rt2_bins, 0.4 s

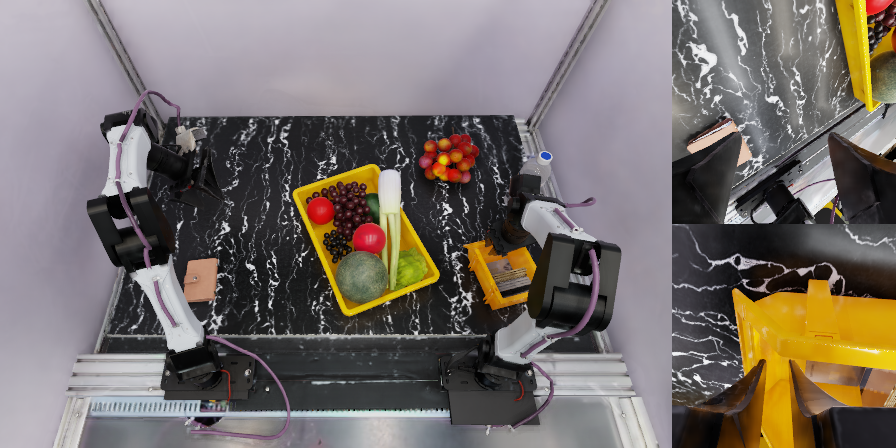R 294 -366 41, 19 -20 -96, -95 -28 -13, 17. L 367 323 160, 10 -58 -81, -11 -81 57, 71. Camera -172 14 963, 50 1 -86, 0 -100 -1

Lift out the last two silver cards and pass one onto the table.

0 118 124 134 120 154 125 143 128 128 128 128 128 128 47
